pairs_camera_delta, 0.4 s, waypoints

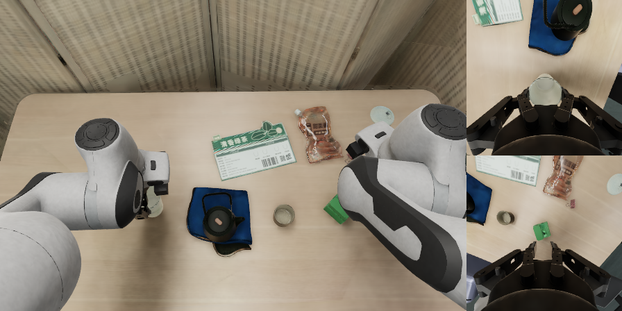R 306 85 757, 1 41 91, 89 -43 18, 32. L -219 106 812, -1 43 90, 12 90 -43, 64. Camera 903, -1 -41 -91

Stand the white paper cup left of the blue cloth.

R: position x=+0 y=+0 z=+0 grip=-1 | L: position x=+11 y=+31 z=+7 rotation rx=+1.5 ry=+0.8 rz=-0.3 grip=+1
